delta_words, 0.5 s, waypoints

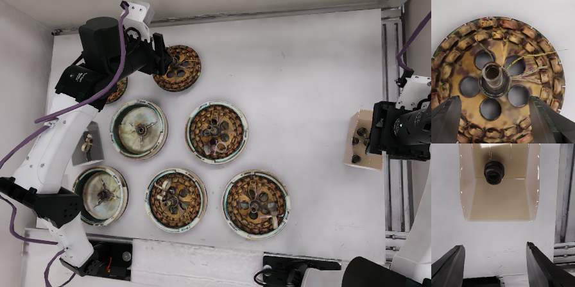R 258 568 31, 0 100 3, 99 0 -17, 45. L -263 569 297, 31 67 67, 92 -5 -38, 49. Camera 698, -19 98 9, 98 19 0

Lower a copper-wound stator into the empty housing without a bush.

R down 2 tipaway 0 open 1 L right 7 down 40 away 14 tipnear 1 tipleft 1 open 1
